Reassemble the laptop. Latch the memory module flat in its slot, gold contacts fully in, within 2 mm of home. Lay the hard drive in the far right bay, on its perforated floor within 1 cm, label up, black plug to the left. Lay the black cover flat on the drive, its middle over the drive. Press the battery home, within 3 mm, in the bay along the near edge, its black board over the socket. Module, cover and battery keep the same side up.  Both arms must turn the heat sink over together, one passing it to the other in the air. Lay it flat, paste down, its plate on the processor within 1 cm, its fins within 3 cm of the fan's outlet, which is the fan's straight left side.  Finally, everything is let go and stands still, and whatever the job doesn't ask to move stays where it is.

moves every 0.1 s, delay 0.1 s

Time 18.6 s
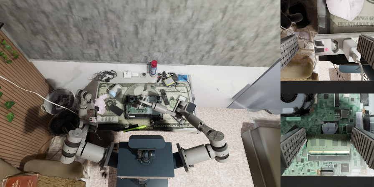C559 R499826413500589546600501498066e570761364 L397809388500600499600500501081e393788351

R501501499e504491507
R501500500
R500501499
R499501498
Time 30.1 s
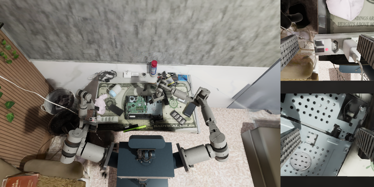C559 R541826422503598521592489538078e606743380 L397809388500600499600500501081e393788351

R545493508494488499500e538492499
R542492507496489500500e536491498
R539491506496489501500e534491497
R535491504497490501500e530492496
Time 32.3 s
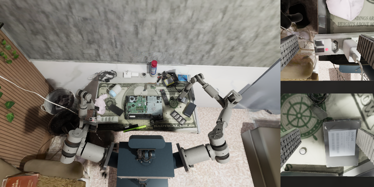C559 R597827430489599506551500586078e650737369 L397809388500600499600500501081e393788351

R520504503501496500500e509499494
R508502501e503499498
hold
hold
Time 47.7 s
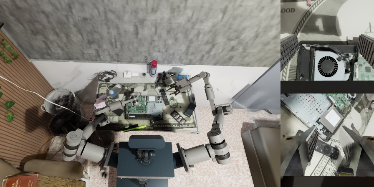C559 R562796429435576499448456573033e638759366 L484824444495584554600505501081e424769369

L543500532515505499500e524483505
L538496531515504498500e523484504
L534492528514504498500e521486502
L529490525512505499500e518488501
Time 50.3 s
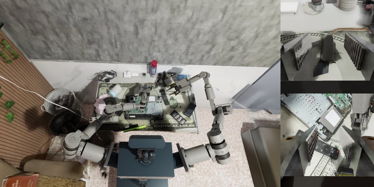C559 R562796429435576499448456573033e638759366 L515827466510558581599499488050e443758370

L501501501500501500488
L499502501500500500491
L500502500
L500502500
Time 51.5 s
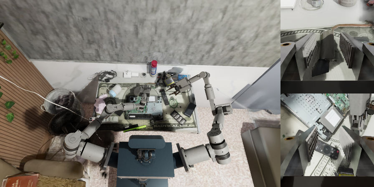C559 R562796429435576499448456573033e638759366 L515828468511558581599499487036e444756370

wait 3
L500502500
L500503500
L499503500
L499502500
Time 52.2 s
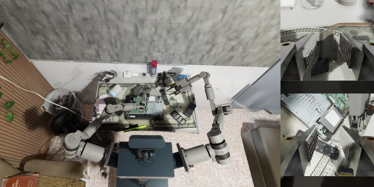C559 R562796429435576499448456573033e638759366 L515829467511558581599499487036e444756370

L500502500
L500502500
L499502499e501495503
L499503500e501494503
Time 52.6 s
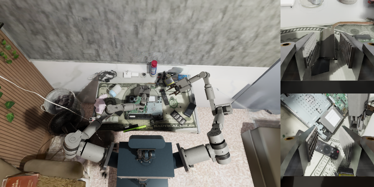C559 R562796429435576499448456573033e638759366 L515831467511558581599499487036e445757370

L501501501
L501502500
hold
L500502500
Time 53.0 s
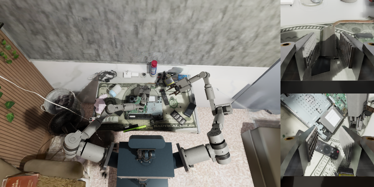C559 R562796429435576499448456573033e638759366 L515831468511558581599499487036e445756370

L500503499
L500502499
L500501500500500500495
L500501499500500500495e501496502
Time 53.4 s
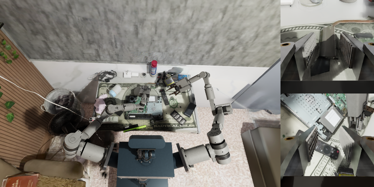C559 R562796429435576499448456573033e638759366 L515831468511557581599500487037e446756370

L500502499500500500495e501496502
L500500500500500500490
L500501500499500500495
L500502499499500500490
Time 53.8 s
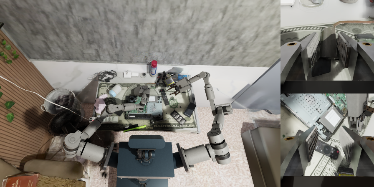C559 R562796429435576499448456573033e638759366 L515831468511557581599500487027e446755370

L500501499500500500490
L500501499500500500495
L499501500500500500490
L500501500500500499495
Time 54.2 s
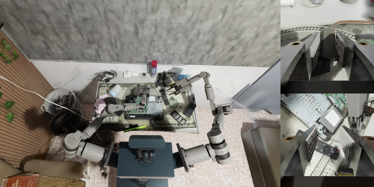C559 R562796429435576499448456573033e638759366 L514831468511557581599500487024e446755370

L500501499500500500495
L500501499500500500495
L500501499500500500505
L500501499
hold
L500495500
L500489501
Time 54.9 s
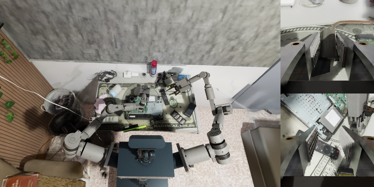C559 R562796429435576499448456573033e638759366 L514831468511557581599500487024e446754370

L500490502
L501489501
L500487501
L500485501
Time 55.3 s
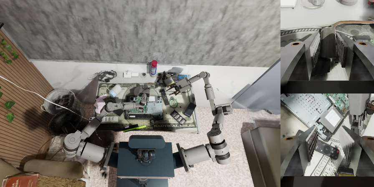C559 R562796429435576499448456573033e638759366 L515828467511558581599499487024e444752373

L500485501
L500486501
L500486501
L501491501e499489505
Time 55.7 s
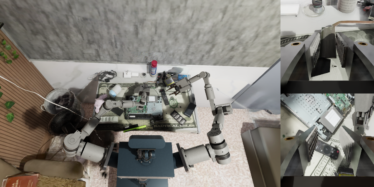C559 R562796429435576499448456573033e638759366 L514823467511558581599500487024e442748375

L501496501e501492503
L500498501
hold
hold
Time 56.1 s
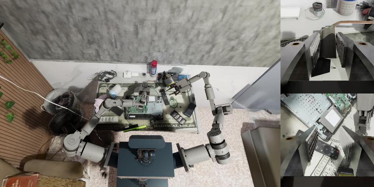C559 R562796429435576499448456573033e638759366 L515821467511558581599500487024e442745376

L500499497e499499501
L498501487499499502500e497498502
L495502474498498503500e495498503
L494499463498499504500e492497504
L492494457498499505500e490496505
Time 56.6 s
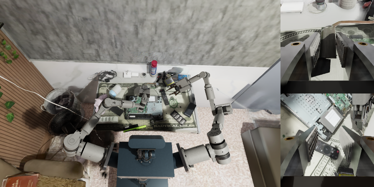C559 R562796429435576499448456573033e638759366 L512821457506560580599504489024e440745377

L490487454499499505500e491496505
L489480453500500504500e490496505
L488475456501500503500e490496505
L488472462502500502500e491496504
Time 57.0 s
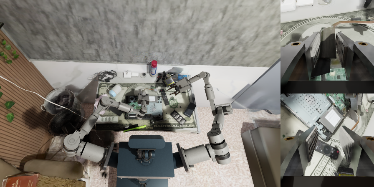C559 R562796429435576499448456573033e638759366 L506815439501560580599511490024e437743379

L488473469502500502500e492497504
L490478477e494498503
L495486486501501500500e495498502
L498495496e498499501
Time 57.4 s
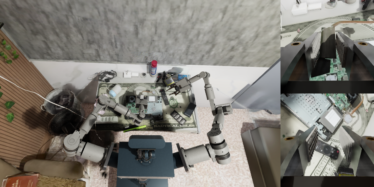C559 R562796429435576499448456573033e638759366 L501804427500558582599513491024e434742381

hold
hold
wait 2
L496506492501499500500e500507497
L486523471503498500500e499527490
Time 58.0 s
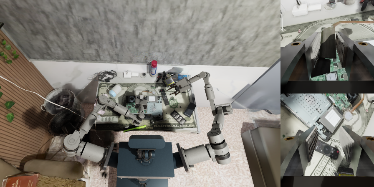C559 R562796429435576499448456573033e638759366 L501803426500557582599513491024e433744380

L478538445504498499500e497548480
L476541425504499496500e496559471
L478535419503499492500e495558466
L482524428501499490500e496548467
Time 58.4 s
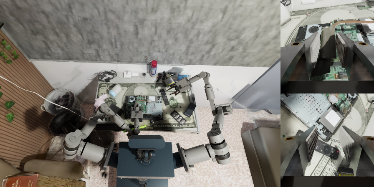C559 R562796429435576499448456573033e638759366 L491815403500550586600508496024e432761372

L489513452499499493500e497530477
L496506481e499512490
L500502496
hold
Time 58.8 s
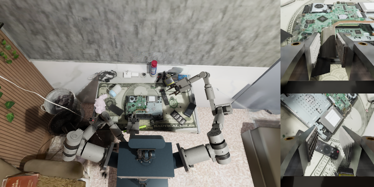C559 R562796429435576499448456573033e638759366 L486821386503551586600500496024e431773364

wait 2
L501504503500499500500
L503507506499498500500
L502509505
L501510502500499501500
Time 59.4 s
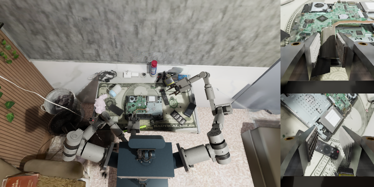C559 R562796429435576499448456573033e638759366 L487823388502551586600499499024e431773363

L500508501
L500505500
L500502500500500500515
L500500500500500499515
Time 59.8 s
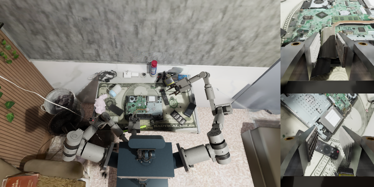C559 R562796429435576499448456573033e638759366 L487825388500551586600500499027e431774363

L500500500500500500512e497504498
hold
hold
hold
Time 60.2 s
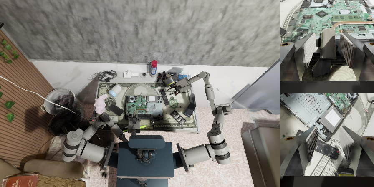C559 R562796429435576499448456573033e638759366 L487825388501551586600501499037e431774362

hold
L500501504493500499500
L499502508487501499500
L499502509489501499500
L500504507491500500500
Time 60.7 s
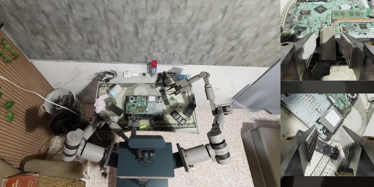C559 R562796429435576499448456573033e638759366 L488826390502561579600499498037e427772365

L499502504495500500495
L499499502500500500495
L500500500500500500495
L501500500500500500491
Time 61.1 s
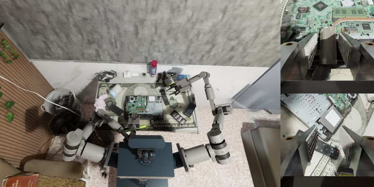C559 R562796429435576499448456573033e638759366 L487827391502566575600499498032e425770367

L500500500500500500495
L500500500500500500491
L500500500500500500491
L500500500500500500495
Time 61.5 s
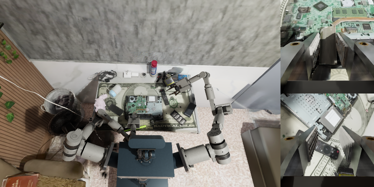C559 R562796429435576499448456573033e638759366 L487827391502566575600499498025e425770367

L500500500500500500491
L500500500500500500495
L500500500500500500495
L500495500500500500495
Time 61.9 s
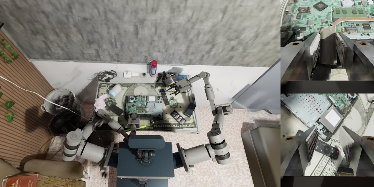C559 R562796429435576499448456573033e638759366 L487827391502566575600500498025e425770368

L499490500500500500506
L500488500
L501488500
L502488500
